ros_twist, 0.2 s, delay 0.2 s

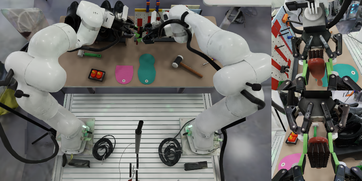R 485 -12 233, 8 89 -44, 100 -9 0, 54. L 486 -4 263, -8 -88 -47, -100 8 1, 35. Camera -262 12 1175, 39 0 -92, 0 -100 0

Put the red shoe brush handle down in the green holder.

right_twist: {linear: {x: -0.003, y: 0.002, z: -0.004}, angular: {x: 0.00, y: 0.01, z: 0.01}}
right_gripper: {position: 0.050}
left_twist: {linear: {x: 0.000, y: 0.000, z: 0.000}, angular: {x: 0.00, y: 0.00, z: 0.00}}
left_gripper: {position: 0.000}
